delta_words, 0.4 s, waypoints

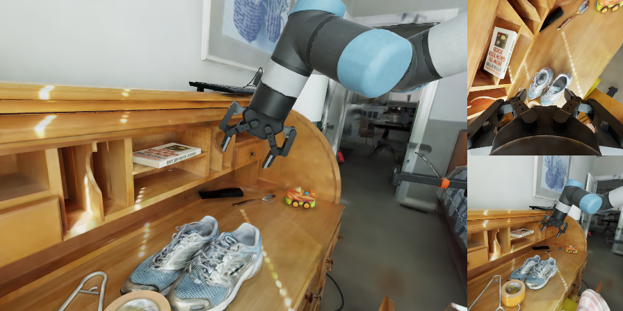R 34 132 489, -31 92 25, 95 33 -3, 85. Camera 430, 2 26 96, 100 -7 0

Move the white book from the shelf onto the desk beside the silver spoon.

R left 79 down 39 away 78 tipaway 9 cw 15 tipleft 29
